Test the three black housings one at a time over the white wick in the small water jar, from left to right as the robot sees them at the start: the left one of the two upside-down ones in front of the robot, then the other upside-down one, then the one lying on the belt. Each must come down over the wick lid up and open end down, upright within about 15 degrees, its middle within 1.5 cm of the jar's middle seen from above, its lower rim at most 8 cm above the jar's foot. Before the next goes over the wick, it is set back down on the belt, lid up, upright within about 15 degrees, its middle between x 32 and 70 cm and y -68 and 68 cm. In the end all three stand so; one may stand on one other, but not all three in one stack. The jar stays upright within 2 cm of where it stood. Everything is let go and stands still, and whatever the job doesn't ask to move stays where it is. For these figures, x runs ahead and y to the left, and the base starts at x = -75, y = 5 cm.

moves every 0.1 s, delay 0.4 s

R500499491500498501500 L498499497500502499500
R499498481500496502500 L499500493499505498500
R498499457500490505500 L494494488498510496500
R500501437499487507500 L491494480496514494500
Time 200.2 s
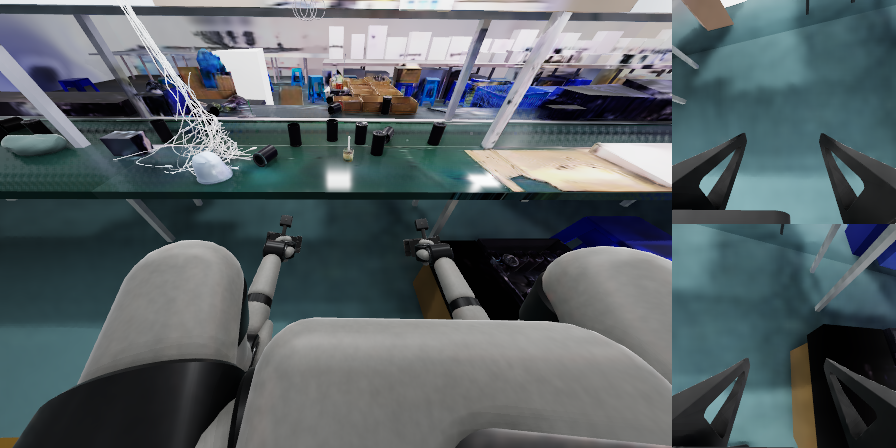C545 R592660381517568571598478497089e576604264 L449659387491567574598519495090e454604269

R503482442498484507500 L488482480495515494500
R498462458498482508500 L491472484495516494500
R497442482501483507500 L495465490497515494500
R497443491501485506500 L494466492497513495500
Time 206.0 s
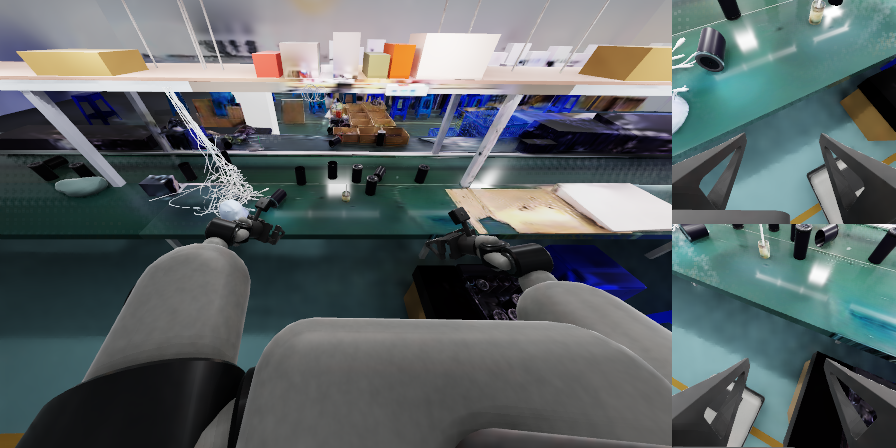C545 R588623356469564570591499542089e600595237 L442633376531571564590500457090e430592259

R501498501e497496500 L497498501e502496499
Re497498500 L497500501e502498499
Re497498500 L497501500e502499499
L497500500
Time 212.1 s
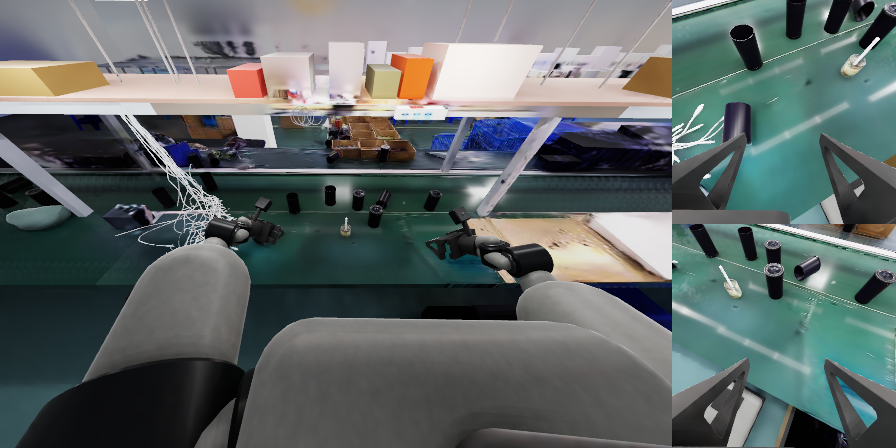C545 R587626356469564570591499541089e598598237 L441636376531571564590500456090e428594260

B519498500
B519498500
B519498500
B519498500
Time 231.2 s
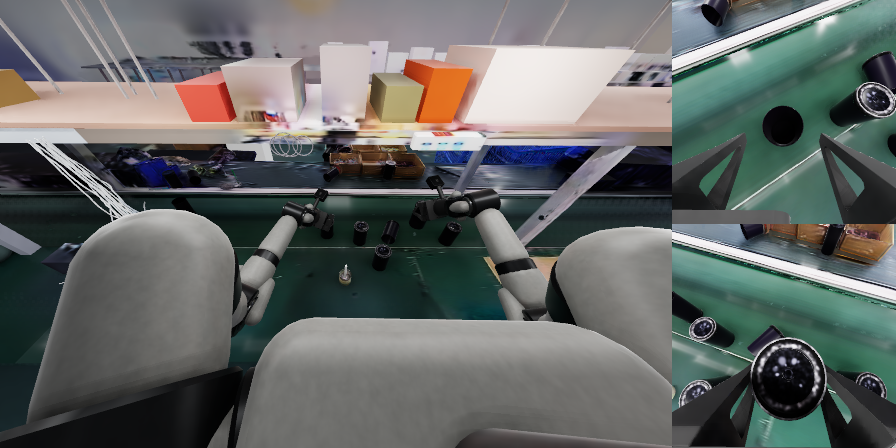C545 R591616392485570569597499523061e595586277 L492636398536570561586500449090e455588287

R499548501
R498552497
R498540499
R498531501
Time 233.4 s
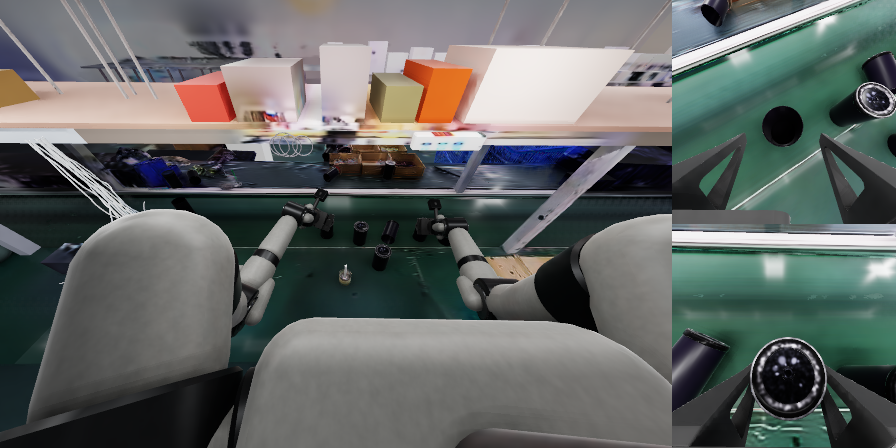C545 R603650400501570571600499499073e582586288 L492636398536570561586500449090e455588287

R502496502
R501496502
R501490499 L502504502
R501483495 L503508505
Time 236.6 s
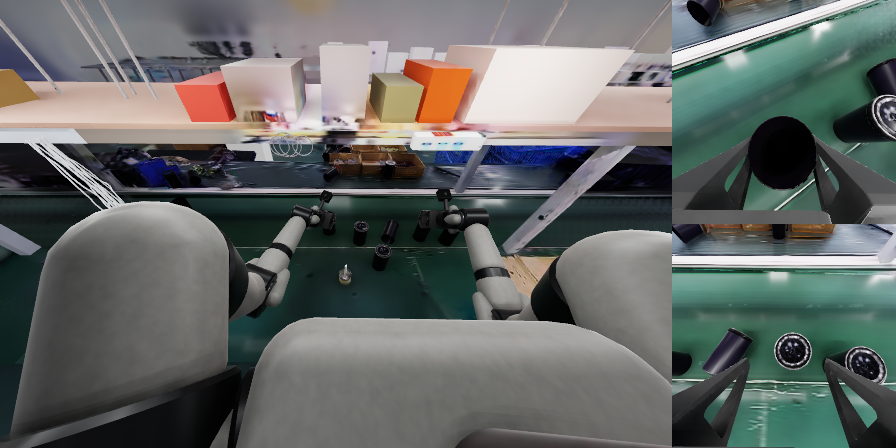C545 R595628391488565575599509508089e588594272 L497634406547561564585488449061e461587290

R452476484510483517500 L495488469503501474490
R453476484510483517500 L495483471504501473490
R453477483509483517500 L495480473505500473490
R453475483509482516500 L496479473505500473490
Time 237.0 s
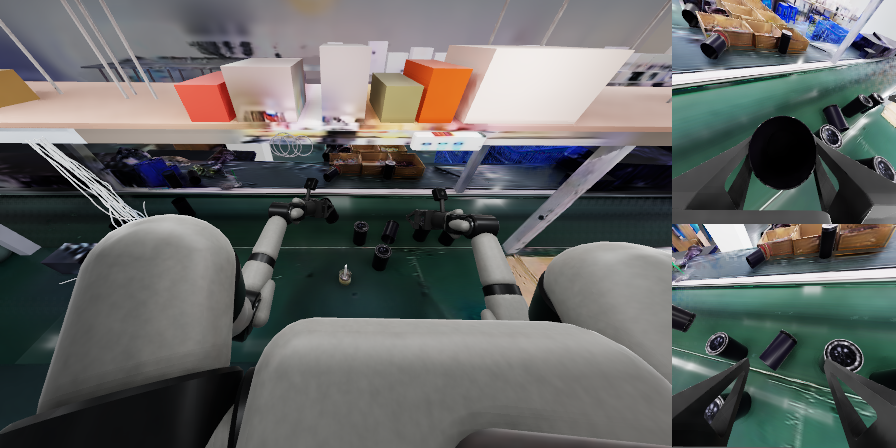C545 R578621386461553575592526530089e589597265 L495622400563540566577465447061e457593282

R452474484510482517500 L497480472504501473490
R450474483510482517500 L497478473505500472490
R451475483509483517500 L496477474505500472490
R450473483510483518500 L496478473505500472490
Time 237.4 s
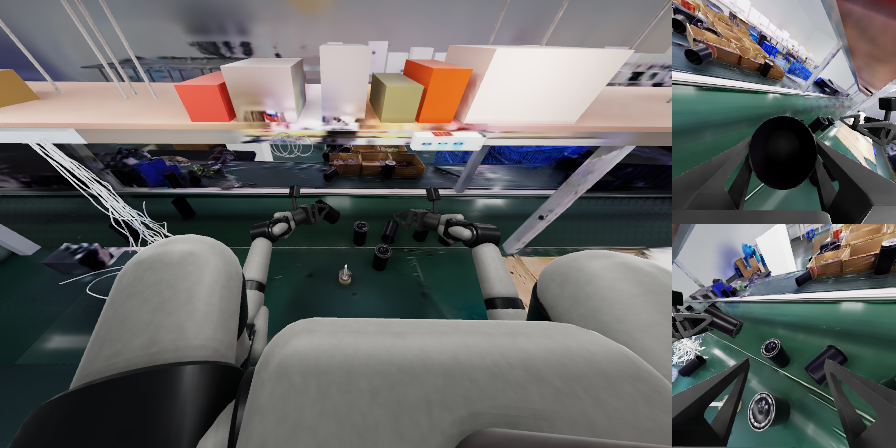C545 R558610379431528567572541556089e588599260 L492612388574505567556440443061e459601268

R451472483510483518500 L495477473505500472490
R453474483509483517500 L495477473505500472490
R454473484510483517500 L495477473505500472490
R457472485510484517500 L495479475505500474490
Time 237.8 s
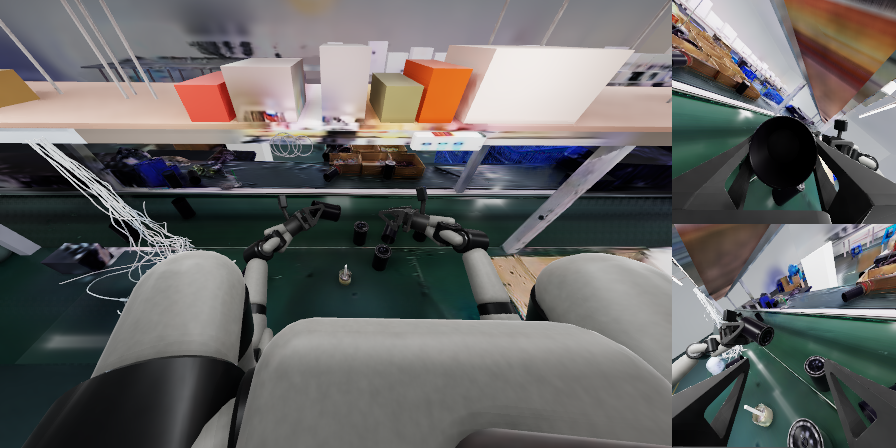C545 R538601372414502550546546576089e585601260 L490602378570472566529427438061e465606259

R460472486509485516500 L495480477504500476490
R468477489508488513500 L495484481503500481490
R474480491507490510500 L495486484503500484490
R483485494505493507500 L497491489502500489490
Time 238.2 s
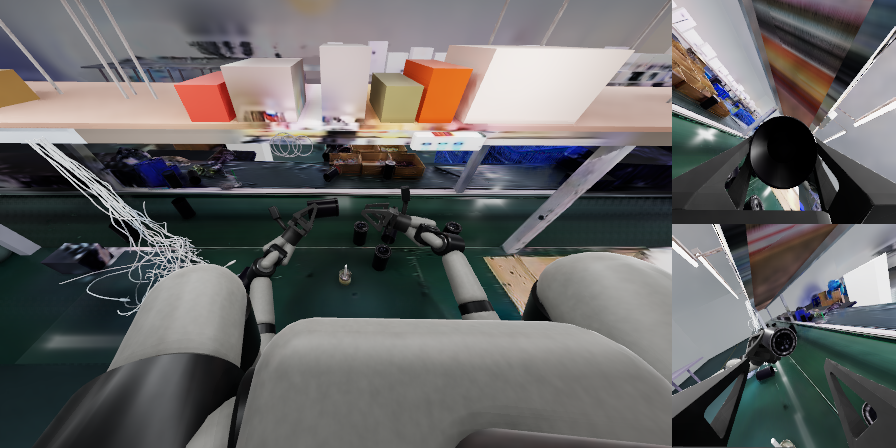C545 R520593366407478528517544588089e580602262 L488593369554444563501426433061e473608252

R488489496504495505500 L499494492501500493490
R494493498503498503500 L500496496501501497490
R496495498 L501497497
R498495498 L501498498
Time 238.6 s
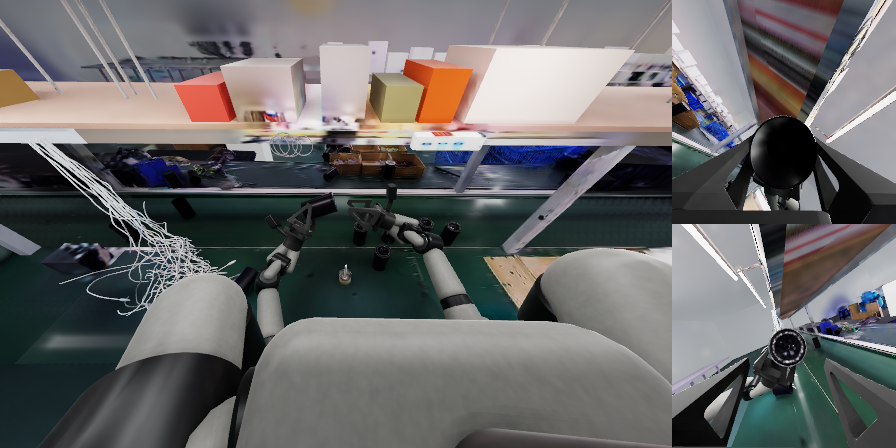C545 R511587363407466516501539592089e576602266 L485589364542433561488429431061e479609248

R498495498
R498495498
R498496498
R498498499
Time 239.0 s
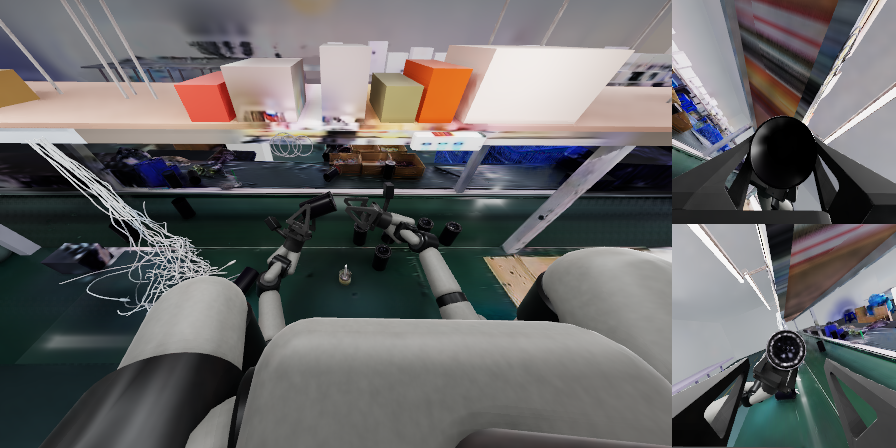C545 R511587363408464515500538592089e575602267 L485589363541432561487429431061e480609248

R499498499
hold
hold
hold
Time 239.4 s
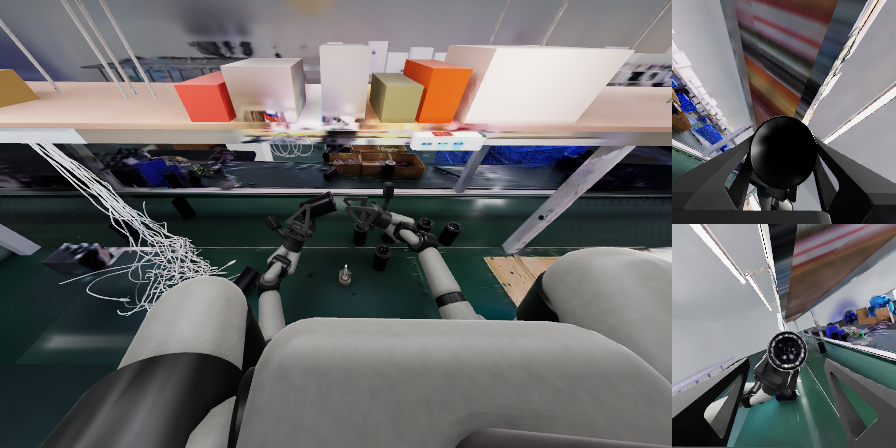C545 R510586362408463514499537593089e574602267 L485588363541432561486429430061e480609248

R493499500
R487499500
R476499501
R471499503
R470499503
R475498504
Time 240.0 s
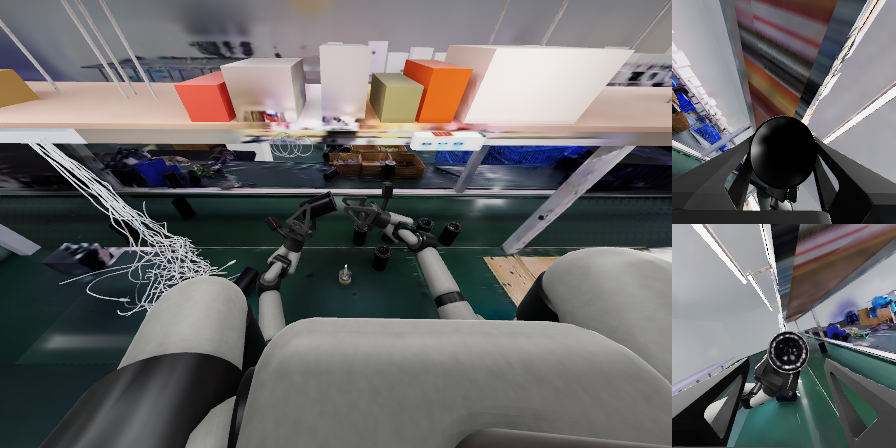C545 R507585361408462512497536593089e573602267 L486588363541432561486430430061e480609248

R484500505
R490500504
R496501504499501499460
R498501503499501499460
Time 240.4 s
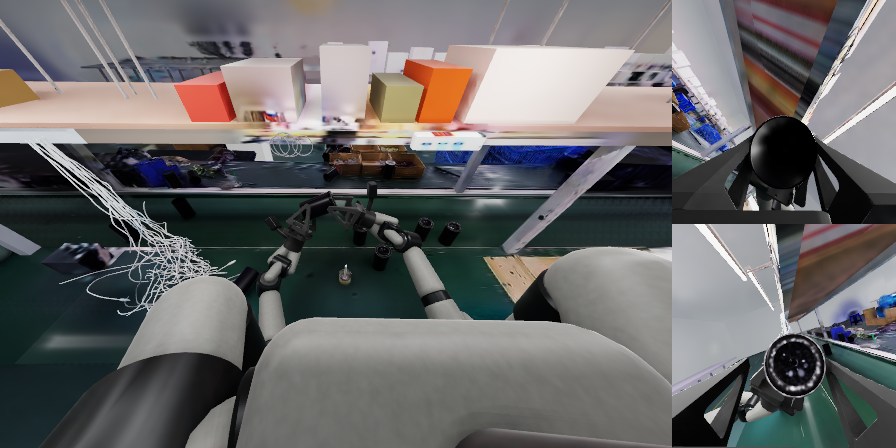C545 R496585361408462512497536593089e569602268 L486588363541432560486430430061e480609248

R500501503499501499460
R500501501500501499460
R500501501499501499460
R500501501499501499460
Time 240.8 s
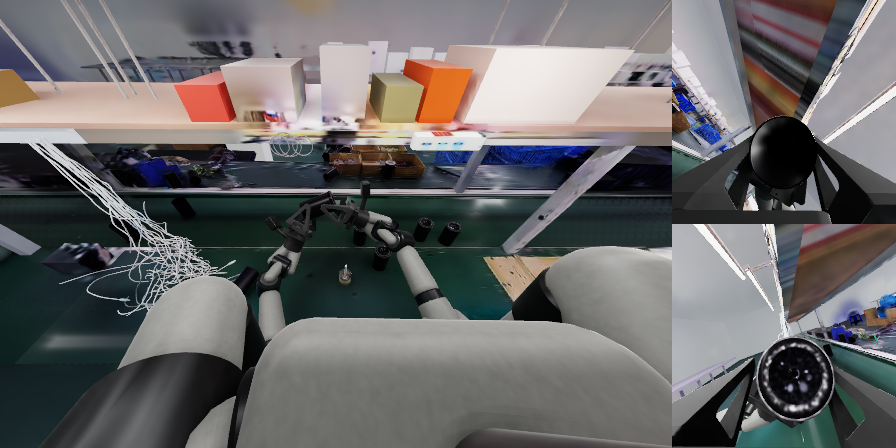C545 R494585362408463513498537593060e567602269 L486588362541431560485430430061e480609248

hold
hold
hold
hold
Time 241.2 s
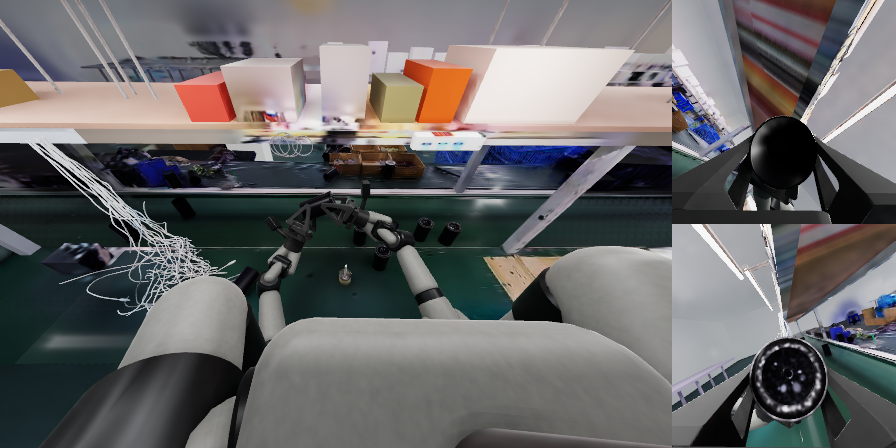C545 R494585362408463513498537593060e567602269 L486588362541431560485430430061e480609247

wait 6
L500500501500499500531
L500500500500499500531
L500499499500500500527
R500498498 L502500499499501499507
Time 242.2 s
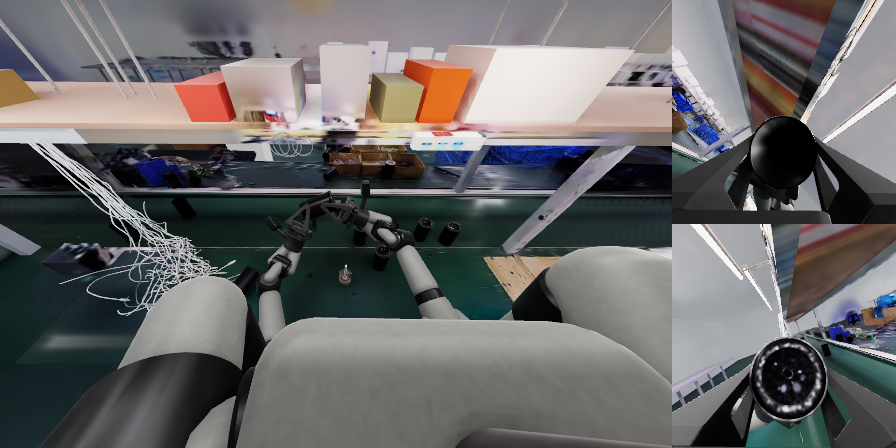C545 R493585362408463513499537593060e567602269 L486588363541431560485430430061e480609247

R500497499
R500497499
R500498498
R508495501 L493501498
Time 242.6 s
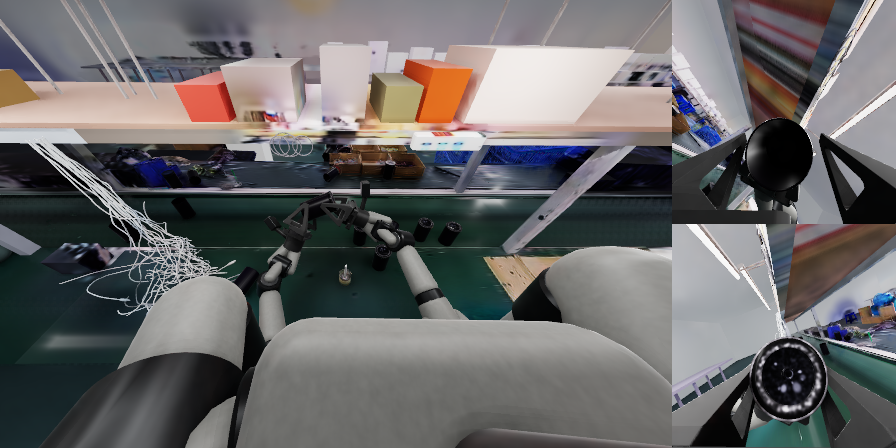C545 R493585363408464515500538592060e567602269 L485588363541432561486430430090e480609247

R517492503 L485504497
R528495501504497494490 L465509495
R532497496507494488490 L452512492
R522507490509493481490 L444500495
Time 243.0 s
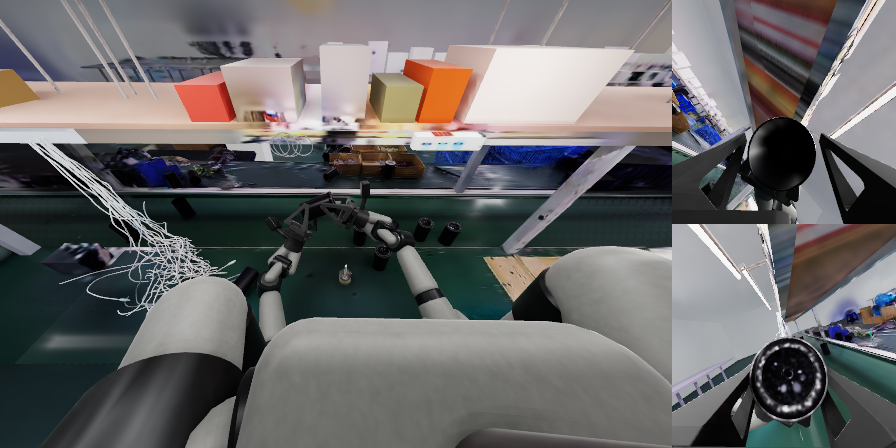C545 R494585362408464514499538593060e569602269 L486588363541432561486429431090e479609247

R510516485511492477490 L445488498
R503521481510490476490 L450481501503501500500
R504520483510490477490 L456483501
R506518484511491477490 L465486500
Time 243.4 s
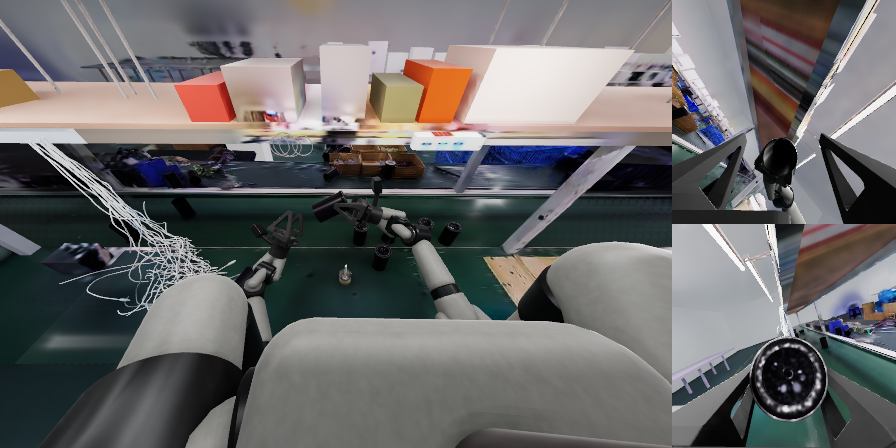C545 R505586362403477507500531595060e577599271 L468594360540433563486428432090e472609248

R506519484511491477490 L470488500
R506519483511490477490 L481490500
R506519484511490477490 L487492500
R506518484511490477490 L493494500
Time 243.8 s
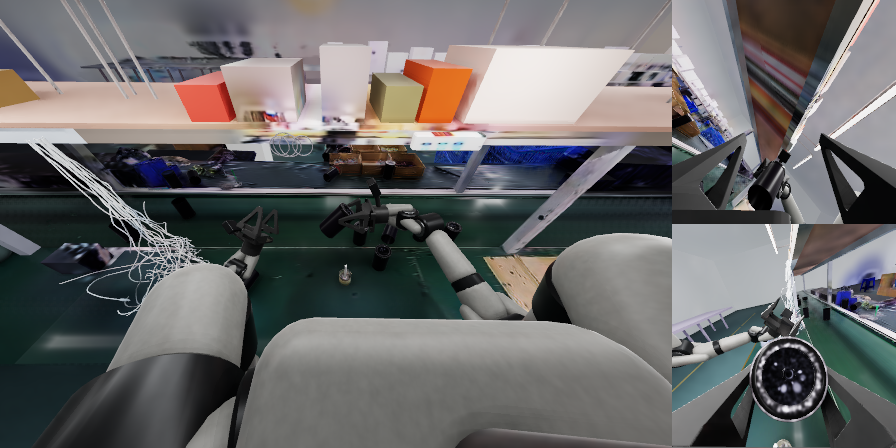C545 R506597354402515492494517598060e589591274 L449588361540432562486429431090e462606253

R506518485511491477490 L495495500
R507521485511491477490 L497495499
R507524486511491477490 L497495499
R506533492507495486490 L497495499
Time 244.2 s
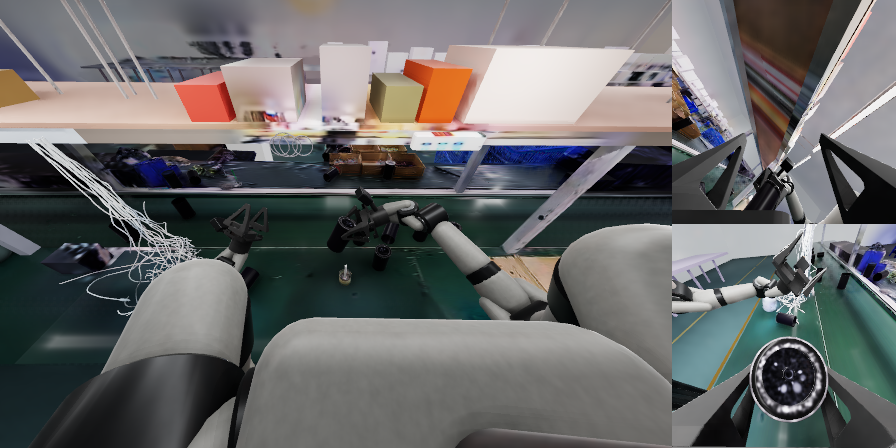C545 R508606347414548483484506599060e597583277 L445587361541433562486429431090e459605254

R503539498503498494490 L498496500
R502542501 L499498500
R497535498
R495522501
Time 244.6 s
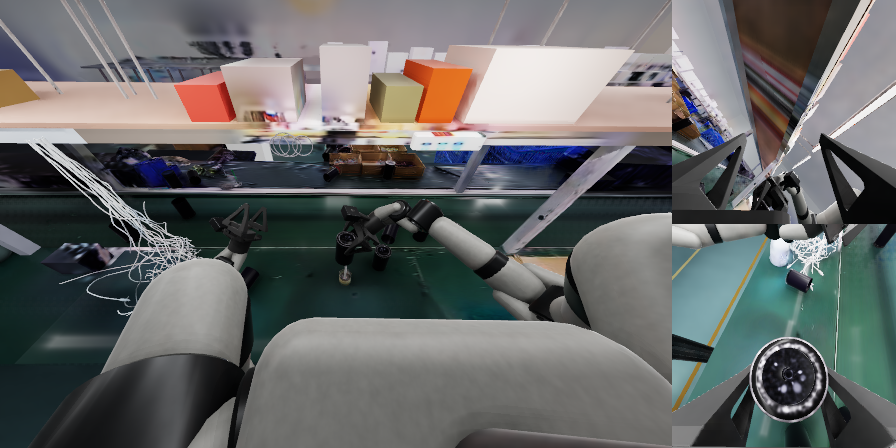C545 R510618342431570482474500597060e600579278 L445586361541432561486429431090e458605254

R496517503
R496511502
R495507500
R496502501
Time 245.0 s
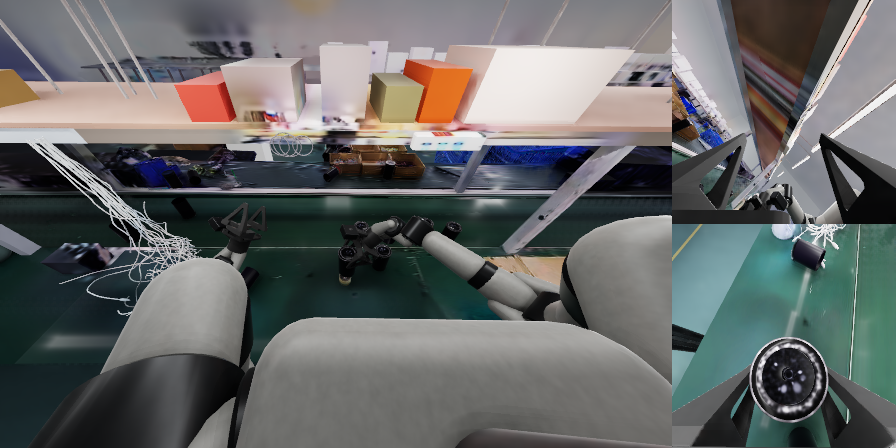C545 R511631341432571481474501597060e598581277 L445586361540432561485430430090e458605254

R496499502
R497498502
R497498502
R497498502
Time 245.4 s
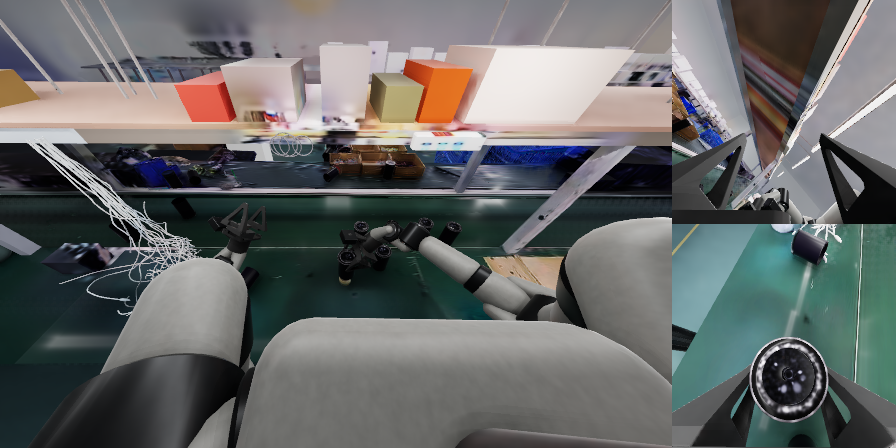C545 R511635341432571481474501597060e597583277 L445586361540432561485430430090e458605254

R497498502
R498498501
R498499501
hold
hold
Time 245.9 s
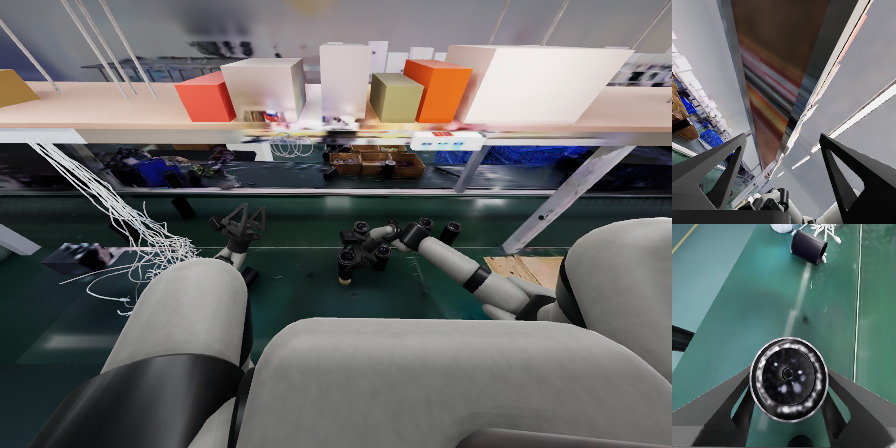C545 R511634342432571482475500597060e596583277 L445586361540432561485430430090e458605254

hold
hold
R500493500
R500487500
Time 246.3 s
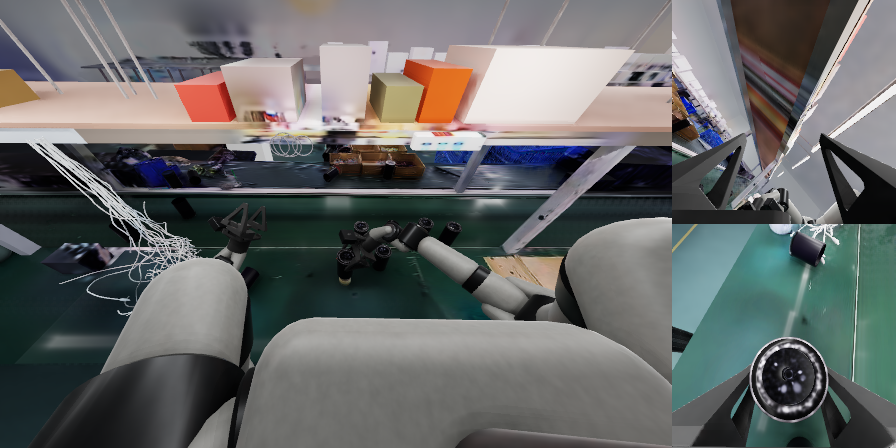C545 R510634342432571482475500597060e597582277 L445586361540432561485430430090e458605254

R501473500
R503462500
R502457505500502499490
R502457510500505499490
R497479527499514499490
R492500542499521500490
R487514549499526500490
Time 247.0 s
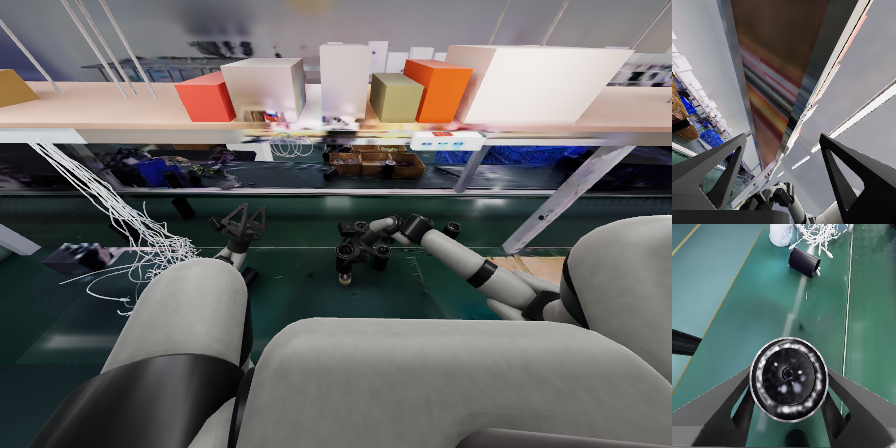C545 R509619343431571485477498597060e597580279 L445586361540432561485430430090e458605254

R485514549499526500490
R484512550500525501490
R484512551500525501490
R485513550499526501490
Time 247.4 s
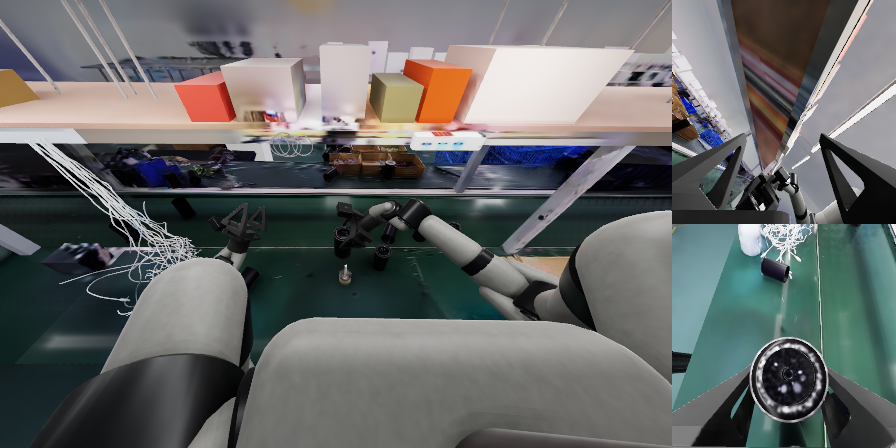C545 R506620359430571505507499600060e590582284 L445586361540432561485430430090e458605254

R483512548499526502490
R483512548500525502490
R482513548499525501490
R485521537499519501490
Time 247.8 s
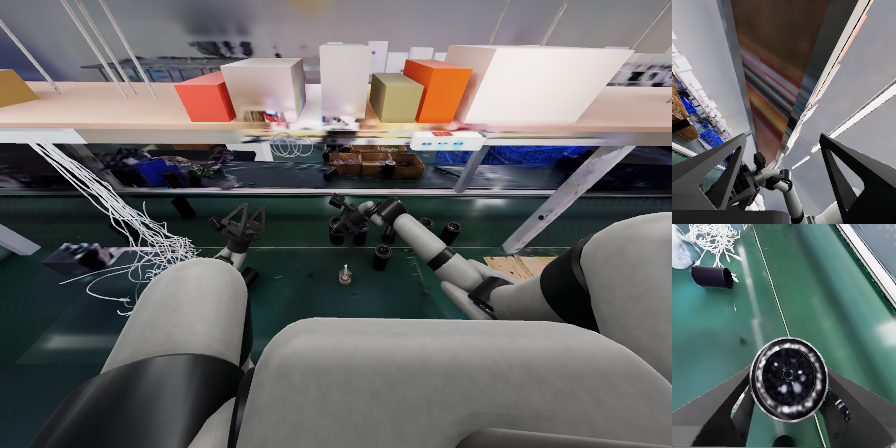C545 R501627380437571531542498591060e573586289 L445586361540432561485430430090e458605254

R484525527500513502490
R491528514500507501490
R496527504
R498521501
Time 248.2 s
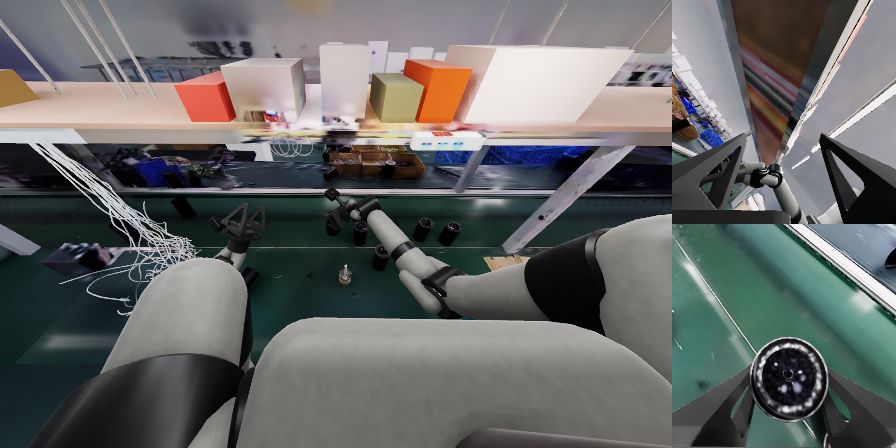C545 R497635396448571547567499574060e556585294 L445586361540432561485430430090e458605254

R500516503
R498508503
R497502502
R499500501
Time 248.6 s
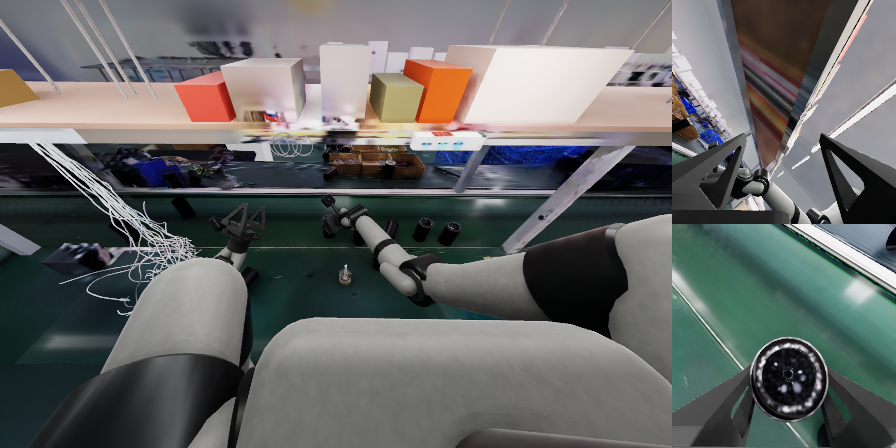C545 R496647399451571550571500570060e547580298 L445586361540432561485430430090e458605254

hold
hold
hold
hold
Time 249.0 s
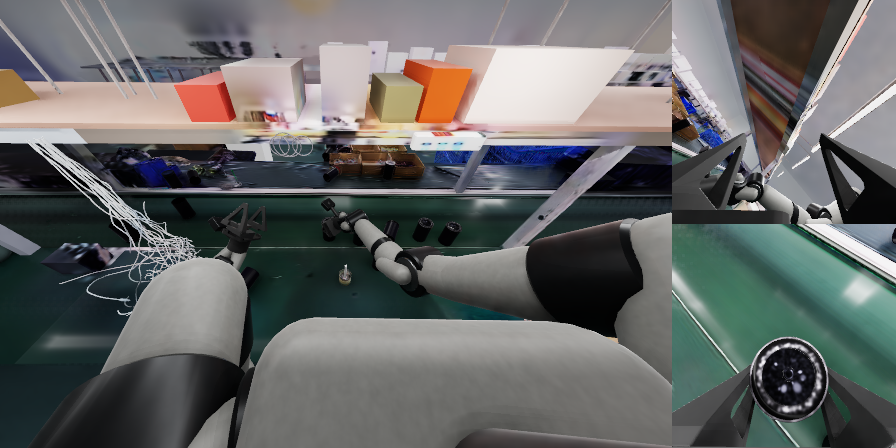C545 R495650400450571551571499570060e545577300 L445586361540432561485430430090e458605254

hold
R501500500500500500531
R501500500500500500531
R501499500500500500527
R500500500500500500508
R500500499
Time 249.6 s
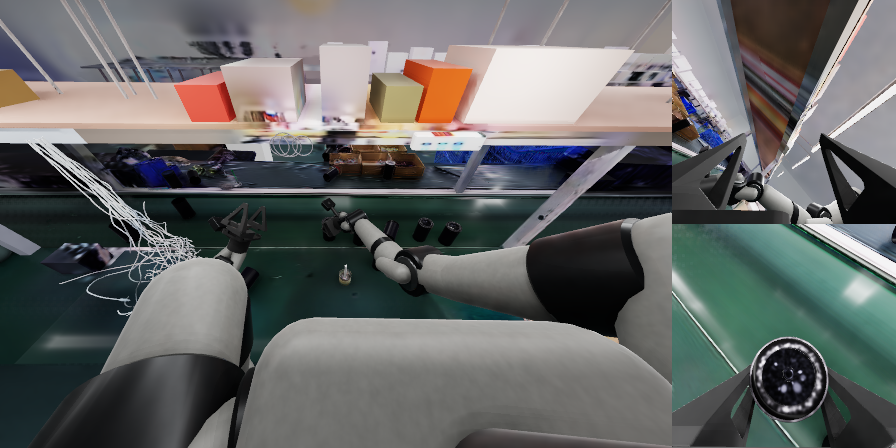C545 R495650400451571551571499570072e545577300 L445586361540432561485430430090e458605254

hold
hold
R501494499
R501487498
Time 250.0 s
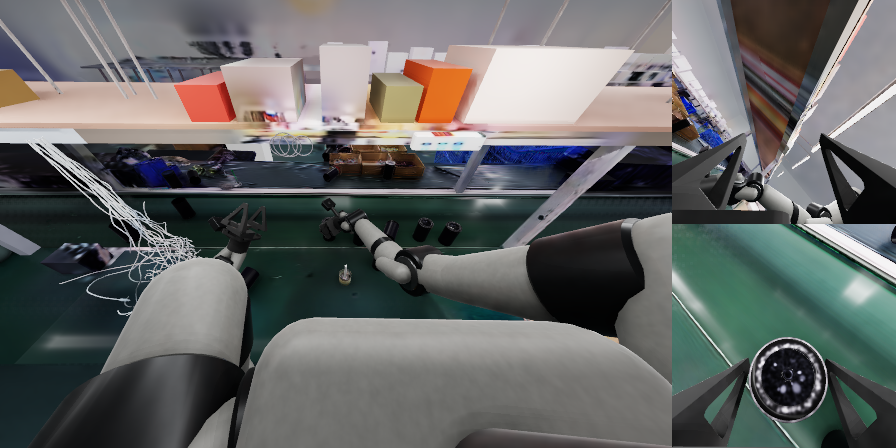C545 R495650400451571551571499570089e545577300 L445586361540432561485430430090e458605254

R502471500
R504460499
R518458497498508500500
R531461493496515500500
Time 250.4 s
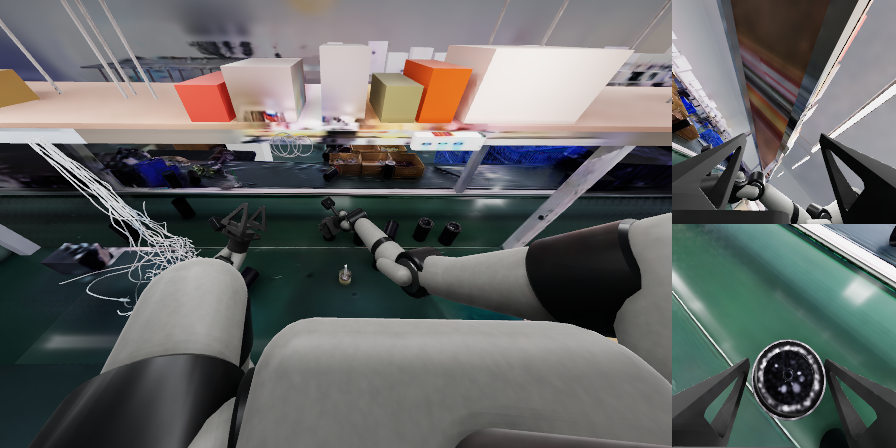C545 R495646400451570551571499570089e547579299 L445586361540432561485430430090e458605254

R544472490495522499500
R549480488494524499500
R551482488493525500500
R548478489494525500500
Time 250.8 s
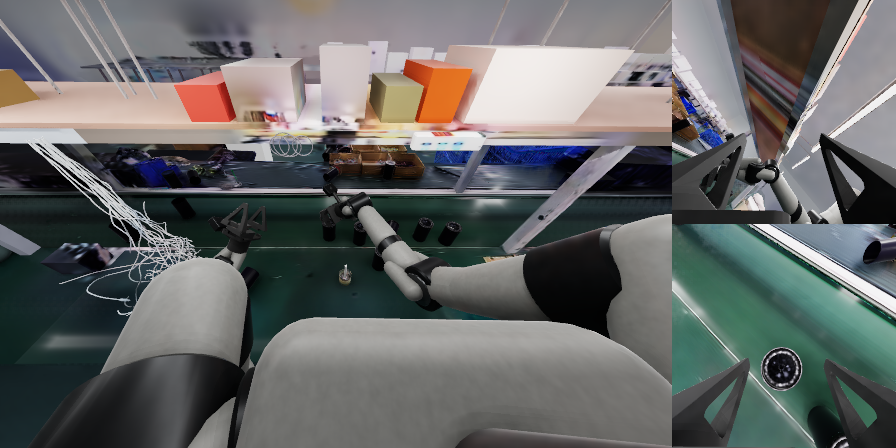C545 R501628400457571555579500562089e551584295 L445586361540432561485430430090e458605254

R543484490495525500500
R544495490495525500500
R547516488494526500500
R546529488494526500500
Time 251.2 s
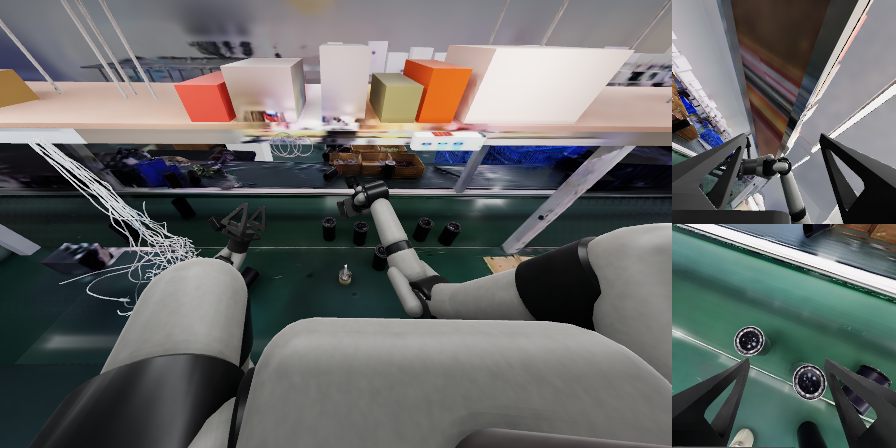C545 R525619395482577561597502526089e548590289 L445586361540432561485430430090e458605254

R545533489494525500500
R545532489494525500500
R538530491496522500500
R531530494497518500500
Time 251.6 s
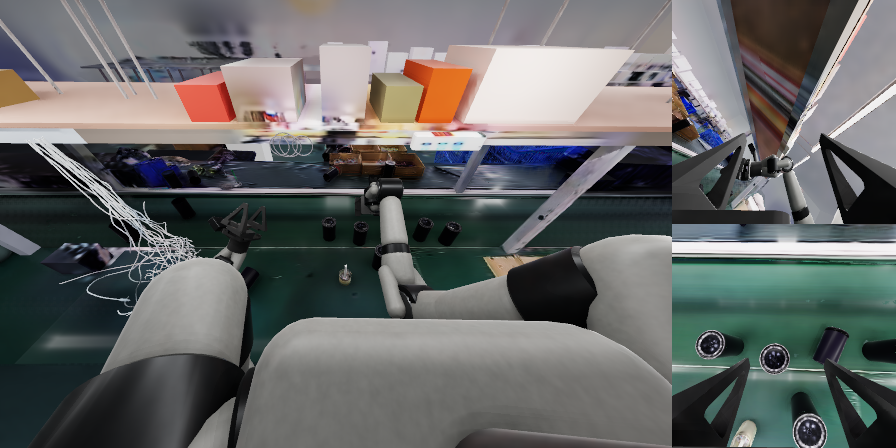C545 R546626391505582557599502488089e539590287 L445586361540432561485430430090e458605254

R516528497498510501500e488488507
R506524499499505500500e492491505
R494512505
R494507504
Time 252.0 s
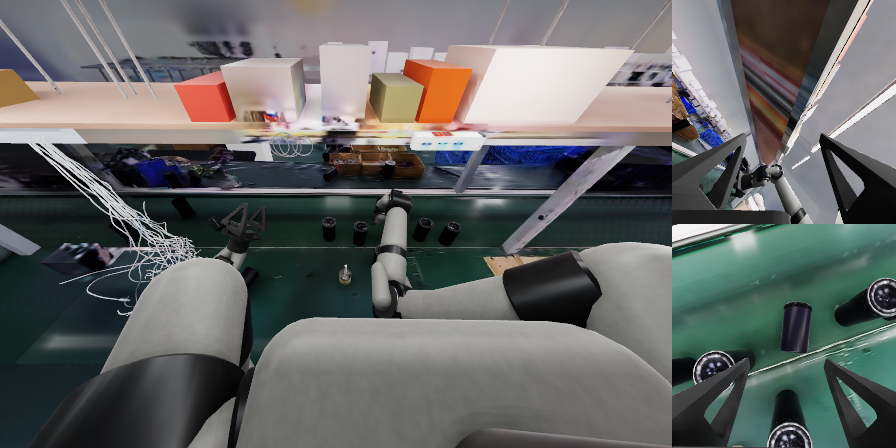C545 R561638387520585548592500461089e534589288 L445586361540432561485430430090e458605254

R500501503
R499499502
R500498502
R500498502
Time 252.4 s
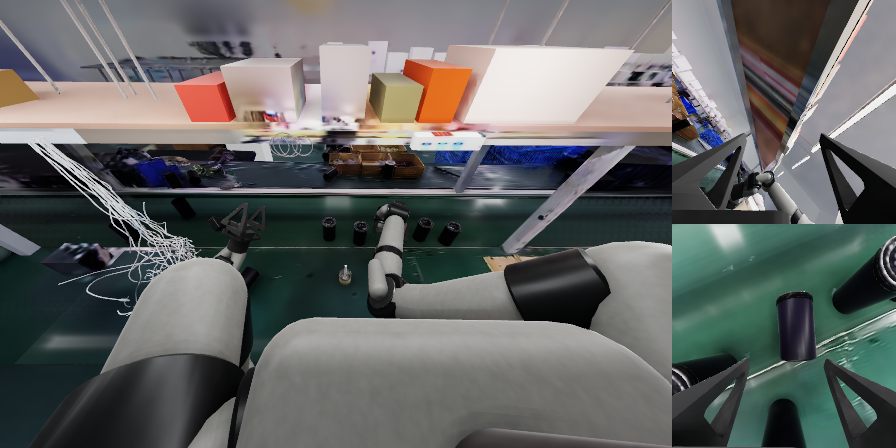C545 R563646386523586546590498457089e532586289 L445586361540432561485430430090e458605254

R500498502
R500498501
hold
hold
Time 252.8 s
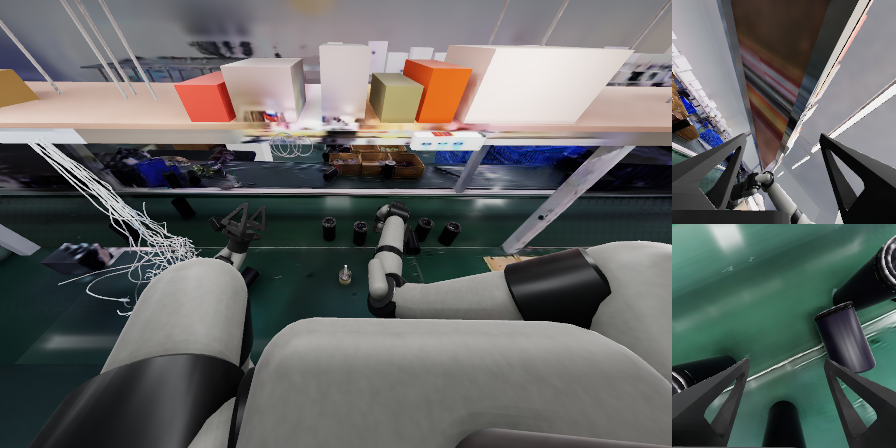C545 R563646387523586546590499457089e532586289 L445586361540432561485430430090e458605254

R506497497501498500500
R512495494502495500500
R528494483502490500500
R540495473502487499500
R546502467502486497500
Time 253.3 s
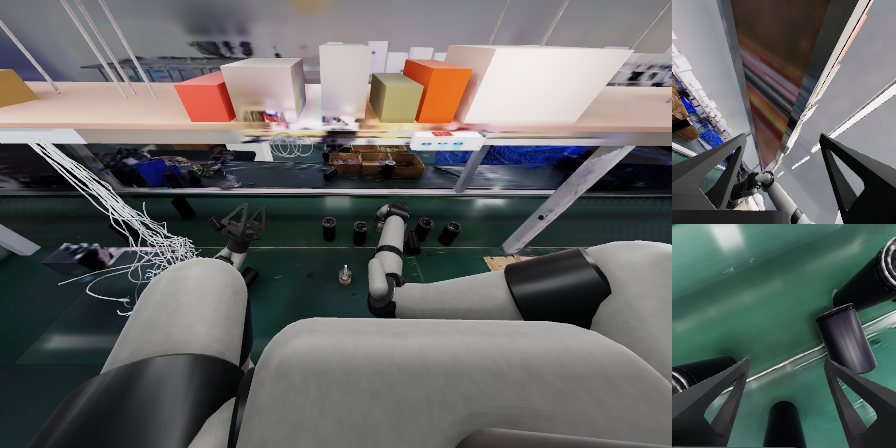C545 R563645387523585547591499458089e534589287 L445586361540432561485430430090e458605254

R541510466501486497500
R530513470500488498500
R523512475501490499500
R513508484501493500500
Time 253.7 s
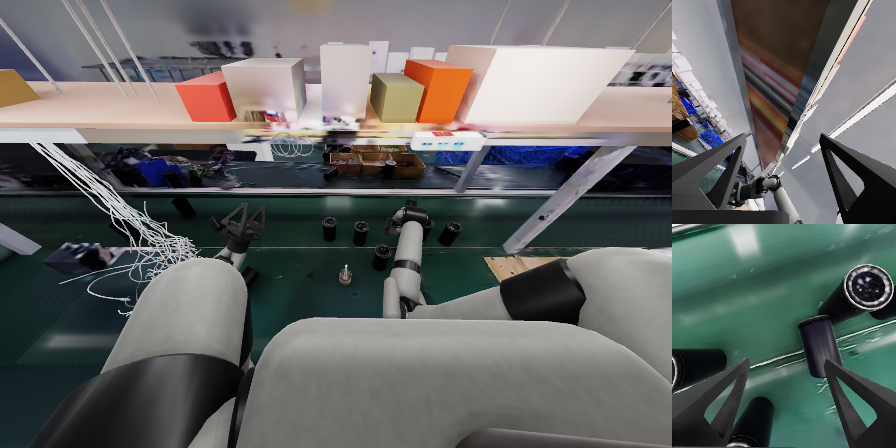C545 R578642379514581556597501475089e546599276 L445586361540432561485430430090e458605254

R511504490501496499500
R503502496
hold
hold
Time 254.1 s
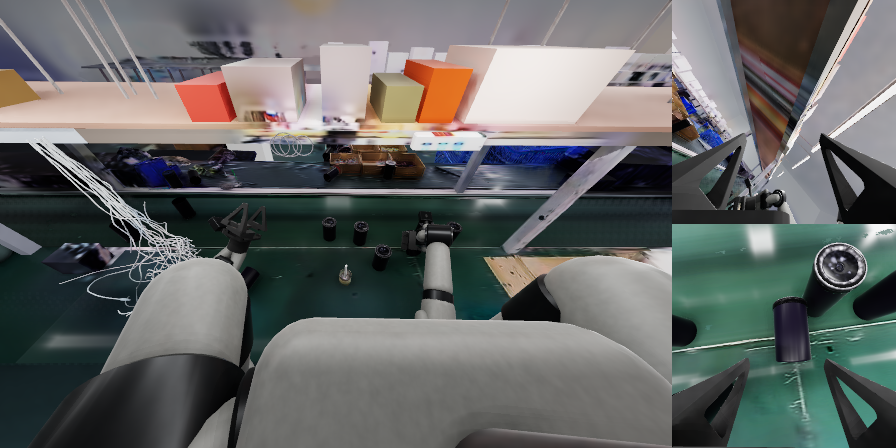C545 R586646370508581558599499487089e557605267 L445586361540432561485430430090e458605254

hold
R500505502
R500511505
R500521510499499500500
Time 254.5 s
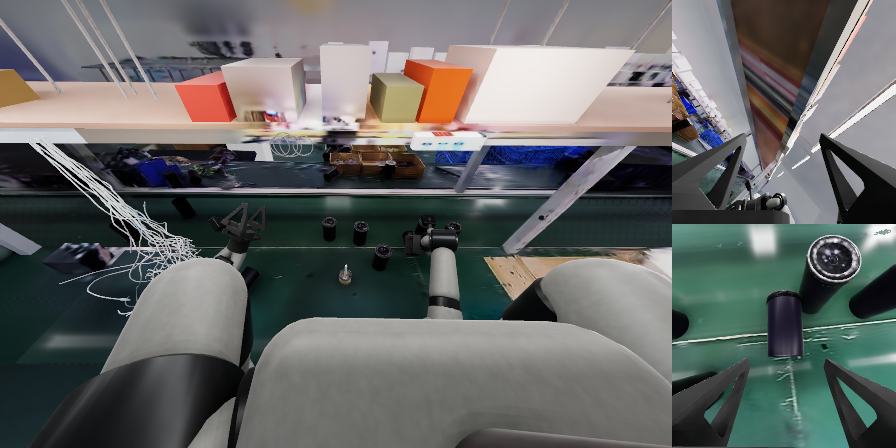C545 R587646370508580559599499488089e559605265 L445586361540432561485430430090e458605254

R499526515499498501500
R499522516
R500518514
R498512511501499500500
R499507507
